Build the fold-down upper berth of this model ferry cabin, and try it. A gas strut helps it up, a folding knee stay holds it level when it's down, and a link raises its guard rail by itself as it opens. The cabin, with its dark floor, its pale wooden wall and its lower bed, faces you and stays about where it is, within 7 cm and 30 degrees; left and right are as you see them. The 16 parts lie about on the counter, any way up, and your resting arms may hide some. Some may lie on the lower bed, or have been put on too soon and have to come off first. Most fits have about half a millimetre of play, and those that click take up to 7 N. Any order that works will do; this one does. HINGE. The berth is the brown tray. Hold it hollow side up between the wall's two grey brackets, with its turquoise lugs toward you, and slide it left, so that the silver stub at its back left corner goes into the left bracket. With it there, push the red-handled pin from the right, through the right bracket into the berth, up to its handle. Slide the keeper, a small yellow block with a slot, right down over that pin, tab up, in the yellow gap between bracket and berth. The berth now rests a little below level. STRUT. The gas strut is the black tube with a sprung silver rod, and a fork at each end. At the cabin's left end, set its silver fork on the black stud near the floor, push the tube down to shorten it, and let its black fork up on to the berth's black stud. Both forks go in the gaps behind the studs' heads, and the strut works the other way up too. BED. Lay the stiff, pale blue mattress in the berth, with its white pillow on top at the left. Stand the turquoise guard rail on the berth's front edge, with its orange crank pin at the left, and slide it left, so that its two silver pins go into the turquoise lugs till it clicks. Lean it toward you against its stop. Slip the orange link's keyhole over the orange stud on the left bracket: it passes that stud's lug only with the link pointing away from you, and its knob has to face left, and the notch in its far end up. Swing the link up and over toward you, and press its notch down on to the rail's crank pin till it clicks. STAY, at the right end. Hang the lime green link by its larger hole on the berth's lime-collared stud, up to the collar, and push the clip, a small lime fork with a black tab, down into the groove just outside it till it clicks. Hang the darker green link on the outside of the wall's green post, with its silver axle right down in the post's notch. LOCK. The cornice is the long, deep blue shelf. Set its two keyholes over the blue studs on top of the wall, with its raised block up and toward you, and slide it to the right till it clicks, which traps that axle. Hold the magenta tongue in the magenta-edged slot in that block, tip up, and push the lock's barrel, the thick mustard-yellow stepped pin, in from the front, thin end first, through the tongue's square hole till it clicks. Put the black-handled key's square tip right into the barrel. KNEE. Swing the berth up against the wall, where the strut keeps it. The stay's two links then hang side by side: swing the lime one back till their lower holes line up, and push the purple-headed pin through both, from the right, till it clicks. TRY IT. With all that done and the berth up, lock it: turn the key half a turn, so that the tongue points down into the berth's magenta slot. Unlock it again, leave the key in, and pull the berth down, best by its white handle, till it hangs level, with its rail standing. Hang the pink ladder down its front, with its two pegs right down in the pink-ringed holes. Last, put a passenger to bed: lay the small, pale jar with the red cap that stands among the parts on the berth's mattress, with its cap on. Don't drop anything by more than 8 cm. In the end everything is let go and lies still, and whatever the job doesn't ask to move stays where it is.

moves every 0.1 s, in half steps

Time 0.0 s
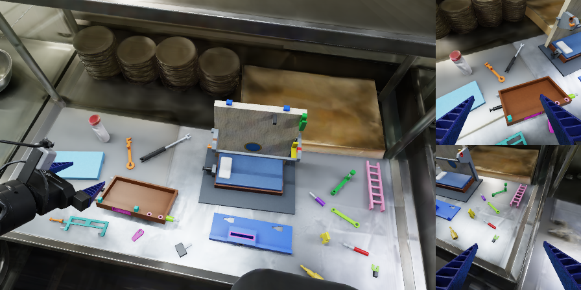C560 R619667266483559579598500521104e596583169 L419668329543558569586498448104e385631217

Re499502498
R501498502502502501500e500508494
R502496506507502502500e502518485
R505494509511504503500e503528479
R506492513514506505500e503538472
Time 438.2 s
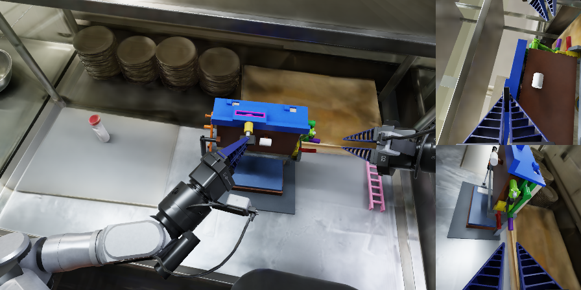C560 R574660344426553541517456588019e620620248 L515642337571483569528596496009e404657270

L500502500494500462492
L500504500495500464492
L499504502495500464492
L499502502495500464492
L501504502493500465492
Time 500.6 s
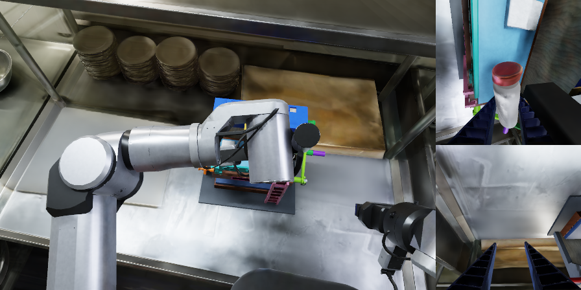C560 R591683312506590543401501512046e626605226 L531663338515590541493459591033e454608301

L499514498
L497514497
L497514497499500502490
L498514499
L499512498
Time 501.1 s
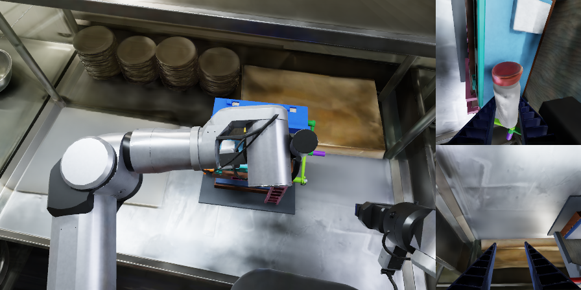C560 R591683312506590543401501512046e626605226 L530666337514590541493460591033e453610301

L501512498
L501510498
L501510498
L501508498
L501508498
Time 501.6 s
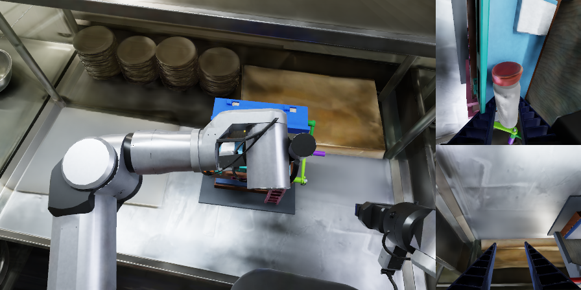C560 R591683312506590543401501512046e626605226 L530668337514590541493460591033e453611301

L502508499
L502506499
L501502498
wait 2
L502502499500500500514
L502502499501500502509
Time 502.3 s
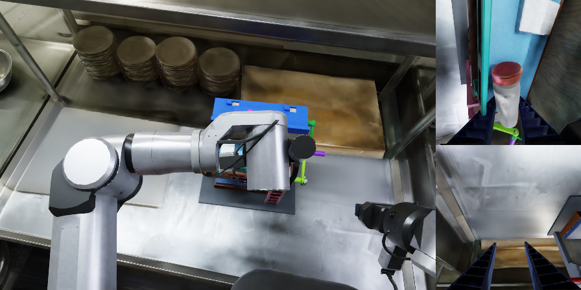C560 R591683312506590543401501512046e626605226 L530669337514590541494460591038e453611302

L500500500500500500507
hold
hold
hold
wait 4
L494454487e498476494
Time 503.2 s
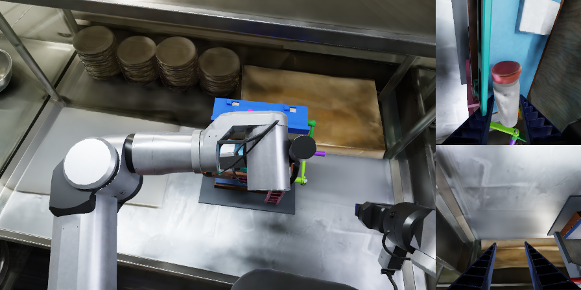C560 R591683312506590543401501512046e626605226 L530668336513591540494460591042e453609301

L478356448500496500500e490424480
L462282411502500499500e483386461
L465316414506504498500e481406461
L483416459e490458480
L497484490
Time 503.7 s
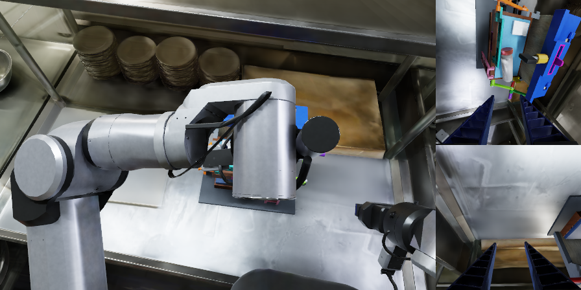C560 R591683312506590543401501512046e626605226 L523634321514590541493459591042e450593295

hold
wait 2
L490506509499500498500e488504501
L467518530497502497500e458516505
L434538555497502495500e421530505
L403558569497498495500e389542495
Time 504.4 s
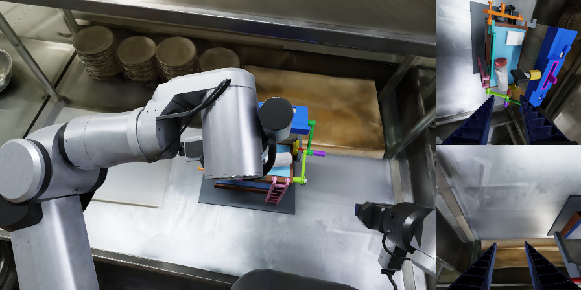C560 R591683312506590543401501512046e626605226 L514639329517590540493461592042e438597295

L374574571e372546478
L360582558e369542460
L356584541501500504500e377536444
L367576521502500506500e397524439
L394560506502500506500e425514443
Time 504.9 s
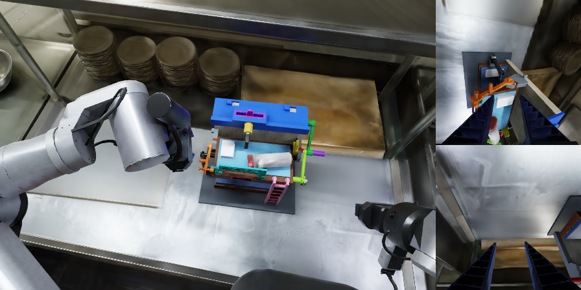C560 R591683312506590543401501512046e626605226 L480658341515590541493460591042e410605285

L435536499e457506464
L475516498e486502485
hold
hold
hold
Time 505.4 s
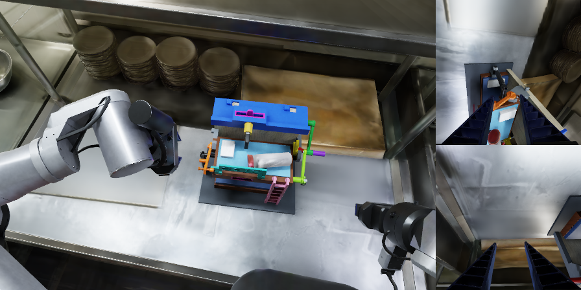C560 R591683312506590543401501512046e626605226 L474661340514590541493460591042e405606280

hold
hold
hold
hold
hold
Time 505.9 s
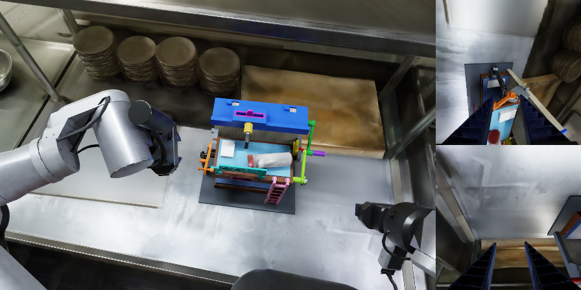C560 R591683312506590543401501512046e626605226 L474661340514590541494460591042e405606280

hold
hold
hold
hold
hold
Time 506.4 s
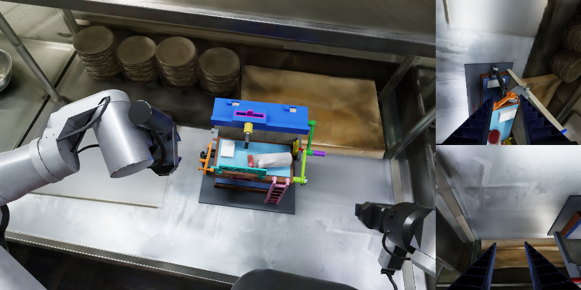C560 R591683312506590543401501512046e626605226 L474661340514590541494460591042e405606280

done
